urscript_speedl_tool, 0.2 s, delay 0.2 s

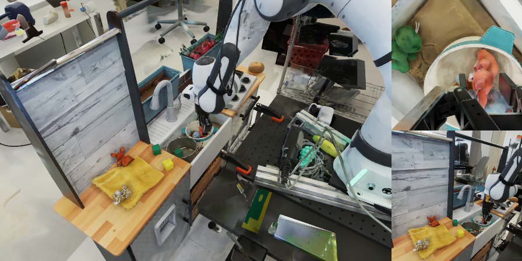R 33 843 846, 1 100 2, 27 1 -96, 44. Camera 926, 0 71 71, 100 0 0

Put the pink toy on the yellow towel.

speedl(in_tool([0.001, 0.003, 0.006, 0.00, 0.00, 0.00]), a=5)
rq_move(132)
